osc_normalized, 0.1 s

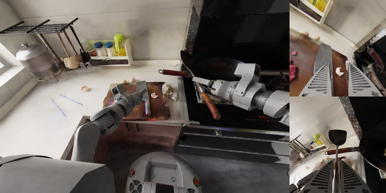R 483 -126 270, 75 52 -40, 26 -80 -55, 21. L 503 156 148, 85 -22 -48, 11 -81 58, 55. Base. Head 9 50. Camera 46 33 663, 63 15 -77, 13 -99 -9

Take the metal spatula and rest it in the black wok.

[0.030, -0.079, -0.022, -0.059, 0.011, -0.008, 1.00, -0.006, -0.009, -0.029, 0.106, 0.041, 0.012, 0.10, 0.000, 0.000, 0.000, 0.000, 0.000]
